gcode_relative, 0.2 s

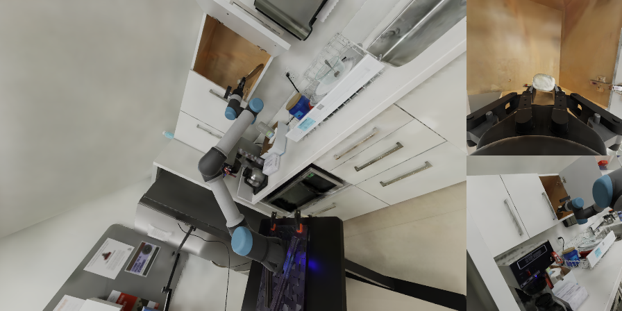R 889 -123 574, 99 -14 8, -14 -99 1, 32. Camera -50 -759 571, 51 85 -16, 31 -36 -88

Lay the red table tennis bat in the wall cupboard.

G91 G1 X10.7 Y-1.8 Z-4.4 A0.4 B0.4 C0.0 S0.4
